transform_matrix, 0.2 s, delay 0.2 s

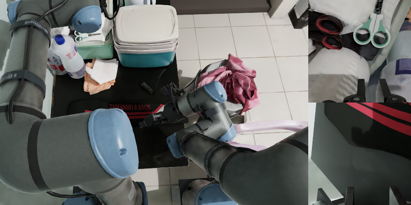R 290 -5 103, -15 78 -61, 22 -58 -78, 37. L 644 249 265, 14 39 -91, -93 -27 -26, 15. Camera 67 -6 975, 34 -4 -94, -6 -100 2
right matrix: 0.963 0.224 -0.148 0.290 0.253 -0.579 0.775 -0.005 0.088 -0.784 -0.614 0.103; gripper: 0.037
left matrix: 0.346 -0.927 0.140 0.644 -0.882 -0.271 0.386 0.249 -0.319 -0.257 -0.912 0.265; gripper: 0.015

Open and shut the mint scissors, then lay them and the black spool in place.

right gripper: 0.038
left matrix: 0.160 -0.981 0.107 0.684 -0.882 -0.093 0.463 0.257 -0.444 -0.168 -0.880 0.205; gripper: 0.016
